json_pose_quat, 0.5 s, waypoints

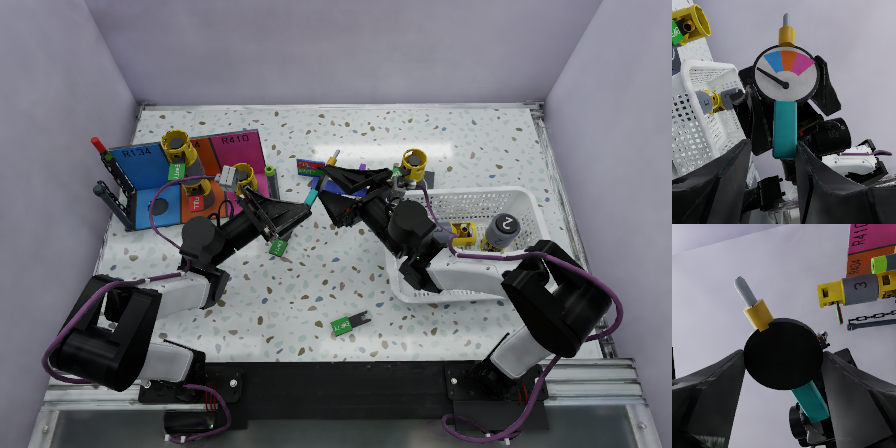R 325 29 256, 79 61 6, -13 26 -96, 59. L 278 78 233, 58 -80 15, -28 -2 96, 37. Camera -165 19 967, 49 -1 -87, -1 -100 0
{"right": {"position": [0.325, 0.029, 0.256], "rotation": [0.692, -0.566, 0.388, -0.226], "gripper": 0.059}, "left": {"position": [0.278, 0.078, 0.233], "rotation": [0.688, 0.639, 0.127, 0.320], "gripper": 0.037}}

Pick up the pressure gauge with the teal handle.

{"right": {"position": [0.325, 0.029, 0.257], "rotation": [0.693, -0.566, 0.386, -0.225], "gripper": 0.044}, "left": {"position": [0.286, 0.078, 0.247], "rotation": [0.689, 0.627, 0.122, 0.343], "gripper": 0.032}}
